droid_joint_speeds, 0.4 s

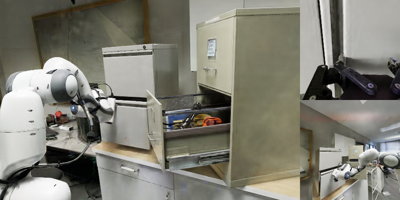R joints 24 13 0 -109 -121 160 39, 702 300 270, 93 9 -35, -35 -3 -94, 88. Camera -198 -579 634, 80 55 -23, 55 -83 -6

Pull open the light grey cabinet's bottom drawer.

[0.02, -0.19, 0.04, -0.25, -0.02, -0.08, 0.08, 0.01]
